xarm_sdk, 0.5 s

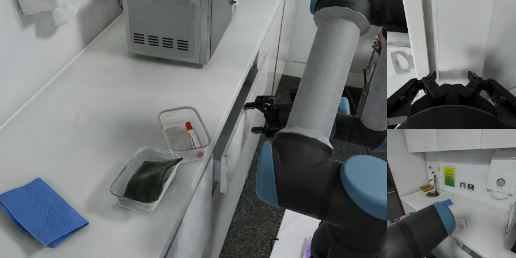R 353 -481 -94, 93 7 -35, -35 -3 -94, 85. Camera 79 621 786, 30 -71 -64, -92 -39 0
arm.set_servo_cartesian([352.8, -481.2, -94.0, -110.7, -0.1, -85.5])
arm.set_gripper_position(850)

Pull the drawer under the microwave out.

arm.set_servo_cartesian([354.3, -482.5, -89.1, -137.9, -0.1, -85.7])
